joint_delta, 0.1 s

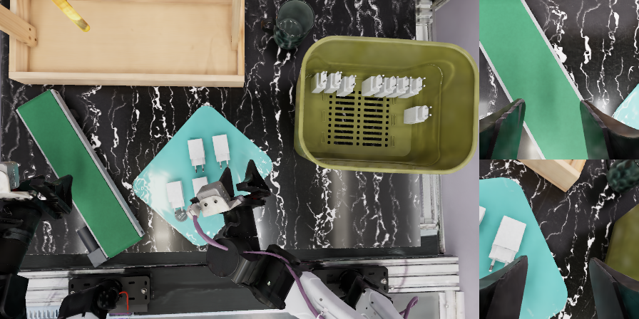R joints 62 94 49 15 49 -7, 302 -19 151, 94 15 -32, 29 -83 47, 56. L joints 15 55 40 -21 12 9, 291 354 169, 81 0 -59, 0 -100 0, 51. Camera 313 0 741, 1 -4 -100, -2 -100 4

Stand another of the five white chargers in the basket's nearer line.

R555563475638582571500
